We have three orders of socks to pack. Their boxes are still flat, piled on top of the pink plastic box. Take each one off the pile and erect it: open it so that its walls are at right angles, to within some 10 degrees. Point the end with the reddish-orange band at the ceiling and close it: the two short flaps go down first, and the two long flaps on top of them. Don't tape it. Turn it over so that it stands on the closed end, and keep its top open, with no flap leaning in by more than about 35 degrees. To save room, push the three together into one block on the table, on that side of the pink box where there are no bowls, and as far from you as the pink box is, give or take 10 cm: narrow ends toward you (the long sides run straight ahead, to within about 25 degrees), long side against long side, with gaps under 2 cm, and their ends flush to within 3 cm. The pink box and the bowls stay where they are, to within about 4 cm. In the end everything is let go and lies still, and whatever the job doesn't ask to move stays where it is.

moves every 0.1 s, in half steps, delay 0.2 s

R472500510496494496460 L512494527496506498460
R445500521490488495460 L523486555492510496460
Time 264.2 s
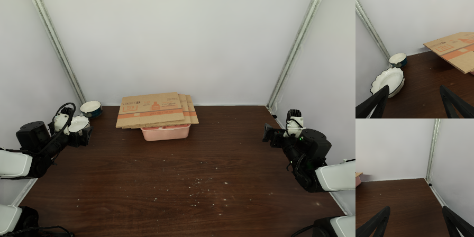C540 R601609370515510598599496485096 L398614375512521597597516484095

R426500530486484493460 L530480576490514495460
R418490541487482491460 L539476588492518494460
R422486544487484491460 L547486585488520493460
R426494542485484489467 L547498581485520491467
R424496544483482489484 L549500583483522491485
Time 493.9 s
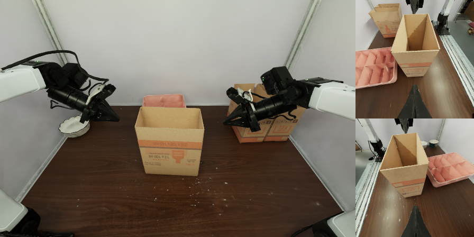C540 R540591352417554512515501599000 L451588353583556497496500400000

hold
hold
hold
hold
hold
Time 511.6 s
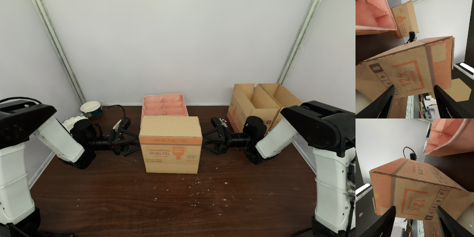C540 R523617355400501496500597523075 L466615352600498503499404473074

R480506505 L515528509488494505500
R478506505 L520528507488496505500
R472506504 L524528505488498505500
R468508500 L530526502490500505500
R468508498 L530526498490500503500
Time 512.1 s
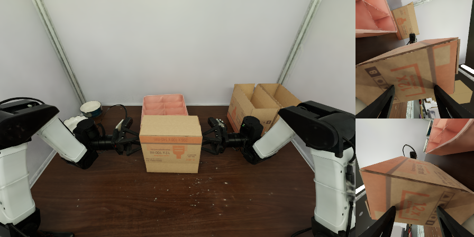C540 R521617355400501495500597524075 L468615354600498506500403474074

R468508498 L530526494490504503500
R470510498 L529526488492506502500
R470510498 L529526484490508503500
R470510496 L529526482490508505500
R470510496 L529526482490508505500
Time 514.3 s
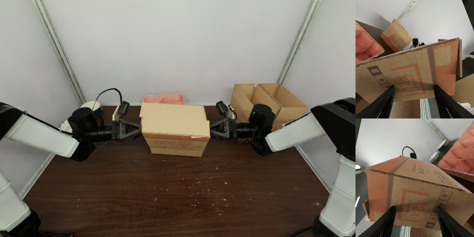C540 R524603354400501498500575567075 L471600354599497512506426433074

R473504478647498506500 L535526474641510516500
R473504480649498506500 L535526478643508516500
R471504478649498506500 L533526480643506516500
R471502478651498505500 L533526484643504516500
R471502478649496506500 L531526488643502514500
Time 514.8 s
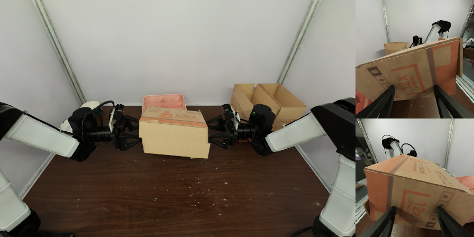C540 R525603354400501498498500600075 L472600352600497507507504400074

R471502478649496508500 L532524492643500512500
R471502478649496508500 L530520496643498512500
R471500476651496507500 L528518498645496510500
R470500474651494505500 L528518500647496510500
R470500472653492505500 L526514501647496508500
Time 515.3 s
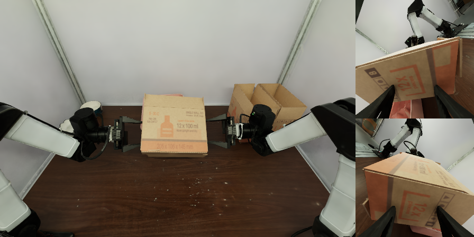C540 R525603355400500499499424565075 L473601350600499503502578437074

R470502468650490504500 L526512501649496508500
R470504464610488502500 L526508503611496506500
R470506460568486500500 L526508503572496504500
R470510460530484498500 L526506501538496502500
R468512460512484497500 L526504499520498501500
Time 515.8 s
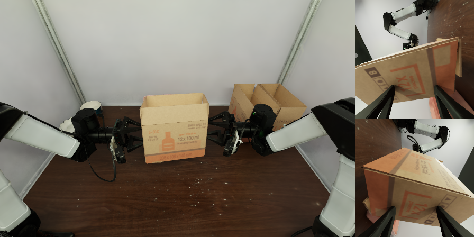C540 R525602357400499503500401487075 L473602350600502504498599510074

R468512460502484498500 L526504499510498499500
R468514460496484498500 L526504497
R468514458494484496500 L526504497
R468514458494484496500 L526504497
R468514460494484496500 L526504495
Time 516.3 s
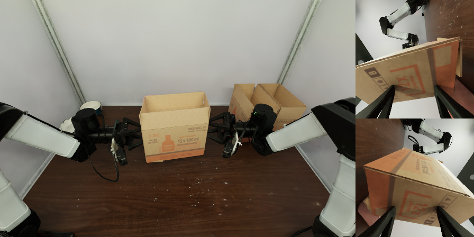C540 R525601357400499503500403475075 L473602350600502505497598521074

R468514458492484496500 L526504495
R468540460494484496500 L526534495
R468566458494484496500 L526564495504500500500
R468582458496484496500 L526584495
R467600456494484496500 L524600491504500502500
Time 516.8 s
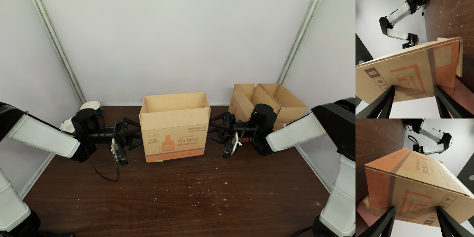C540 R525602357400499503500404473075 L473603351600501505498597523074

R465598450498484498500 L521602489
R465584448500482498500 L521594487506500500500
R465568448500482500500 L521578487504500502500
R465552446500482500500 L521560487
R465536448502482500500 L521542487502502504500
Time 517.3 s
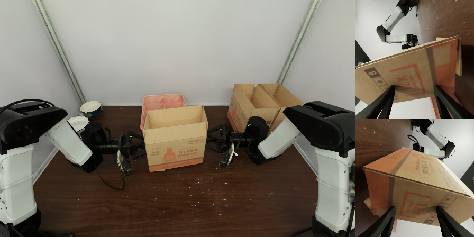C540 R526619358400501504498403475075 L473621351600501505497597525074

R465530448500482500500 L521538489
R489522449498482500500 L495530488
R515518451498482500500 L471526488496502504500
R543508451496484500500 L443518485494502504500
R570502460494486498500 L415514485492500504500
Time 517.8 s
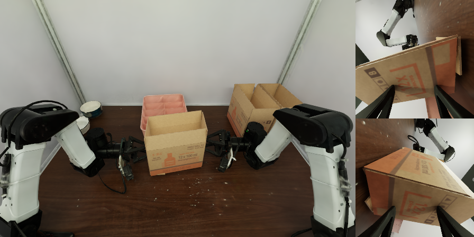C540 R526623357400500502499404472075 L473624351600502505497596528074

R563500474494492498500 L427510486492500502500
R545482483480498497485 L457502476482498503460
R517466479468502498485 L486506467466498502460
R505458476452504497490 L494508458450494503460
R505460480440510495500 L496508462440488503464
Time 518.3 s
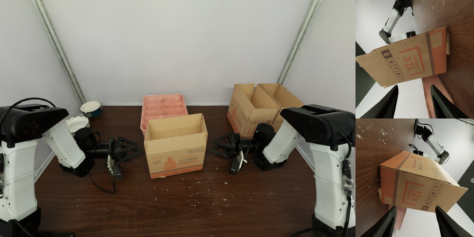C540 R535623355400500499500403474066 L463624351600502508496596528049

R505468486432512494500 L494512466434484504470
R505476490425516492500 L494514470430480506489
R506480494423518492500 L495518474428478506500
R506486494421520490500 L495522474426476506500
R506490494419522491500 L493524474424476504500
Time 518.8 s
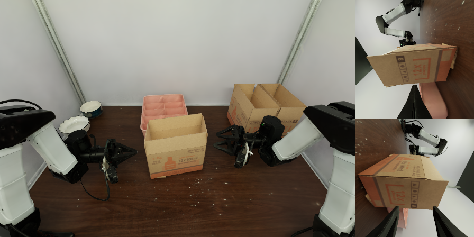C540 R536612353400502503498400496061 L462620345599504512495600505000

R506494492419522491500 L493528474424474504500
R503498490419522491500 L491530474424474504500
R503500490419522491500 L492530472424472504500
R502500492421522490500 L490532472424472504500
R502496494423524492500 L490536472424470504500
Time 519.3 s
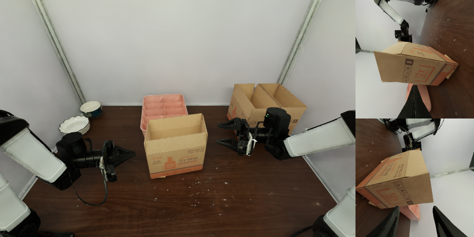C540 R537605354401508513496405530061 L462617340597509522497597474000

R500490500427524492500 L488540473424470504500
R500484502429526492500 L488542473424468504500
R498482504431526492500 L488544473424466504500
R500482500431526492500 L488546473424464504500
R500486498431528492500 L486552473424464504500
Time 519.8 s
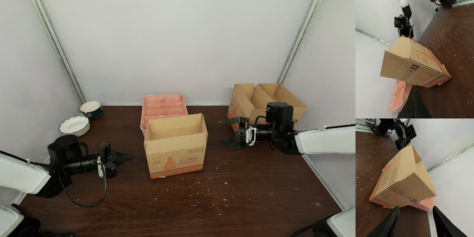C540 R537602354404518521498421562061 L463613335594514531505585447000

R500488498431530492500 L485556475424462504500
R500488498433530492500 L483560475426460506500
R500488498435532492500 L483560475426458506500
R500488500435534492500 L481558477430456504500
R500488498437534492500 L481558481432454504500
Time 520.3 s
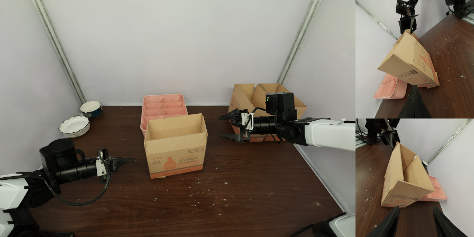C540 R536597354409531527506445584061 L464611330589520540519565427000

R500486498439536491500 L481552483436452504500
R502486498441536491500 L483544485440450501500
R502486496443538491500 L482534499456458502500
R502488496443540491500 L483526511470468504500
R500490496445542489500 L481526519480476505500
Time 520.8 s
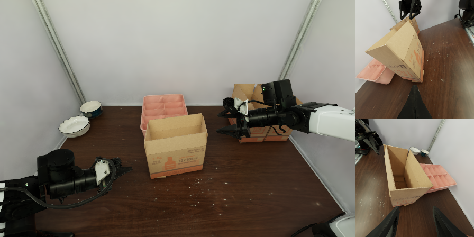C540 R536594355416545531520473594061 L464614322582532548534539415000

R500492498445542489500 L487522515486484505500
R500496500447544487500 L493514510492490502500
R500504502447546487500 L496510508494492502500
R500510502447548485500 L498508506496494502500
R500510502449550485500 L500504504
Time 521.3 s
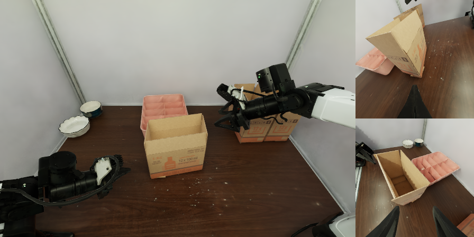C540 R534588356427560534541497591061 L462616324576537554544532416000

R500508504453552485500
R500506502455552485500
R504510500467540488500
R506512500477528491500
R510514497486518495500
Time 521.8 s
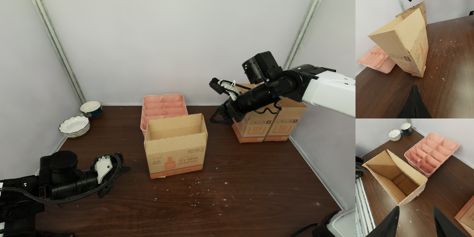C540 R532587356440573534560512579061 L462616324574538555546531417000

R506508500490512497500
R500502502494508500500
R498500504496506500500
R496500502
R496498502
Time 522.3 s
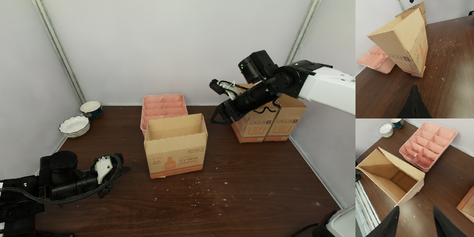C540 R534589356446577533567515573061 L462616324575538555545531417000

hold
hold
hold
hold
hold
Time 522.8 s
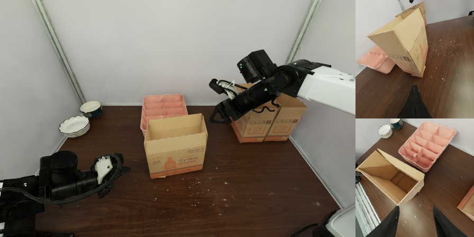C540 R533589356447578534568516571061 L462616324575538555545531417000

R496500502494514496500
R492498502485526491500
R488496505479538485500
R492500504475546483500
R500508504473552480500
R506516502473556478500
R506518502475558475500
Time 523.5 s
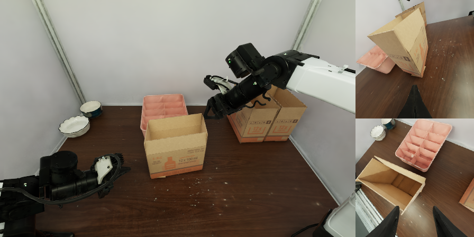C540 R529586357455582535578517560061 L462616324575538555545531417000

R508518500478558473500
R510518499482558473500
R514518499487554475500
R520518497489546477500
R520518497493542476500
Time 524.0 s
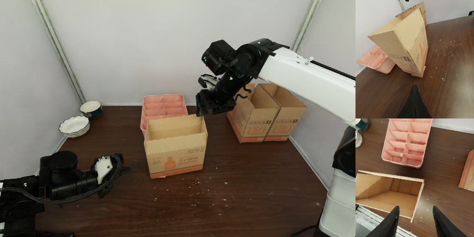C540 R524587359475590535594513533061 L462616324575538555545531417000

R518516499495540478500
R512516499497540478500
R516516499497532480500
R522512497497524482500
R530510494497514486500
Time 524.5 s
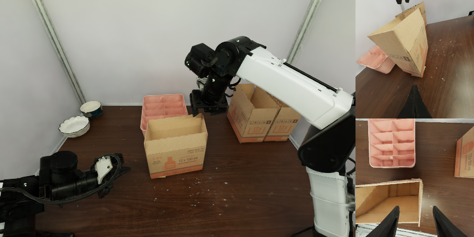C540 R521588360491593536599506511061 L462616324575538555545531417000

R528504496499510488500
R522502497502506492500
R520502497502504492500
R516502497500502494500
R514500497
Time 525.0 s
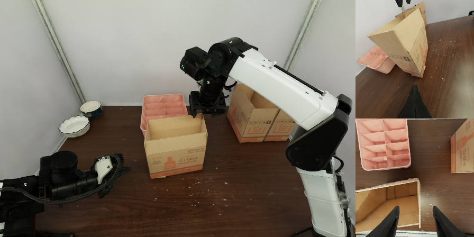C540 R523590360497593536600501504061 L462616324575538555545531417000

R510498495
R508496498
R506496498
R504492500
R502492500
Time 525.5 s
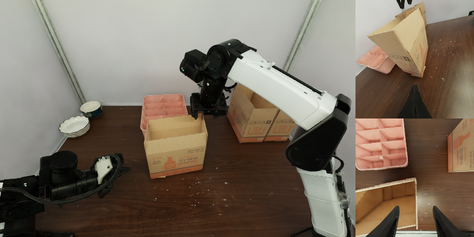C540 R524591359501594535600498503061 L462616324575538555545531417000

R500494502
hold
R496502502
R496502502
R496500502
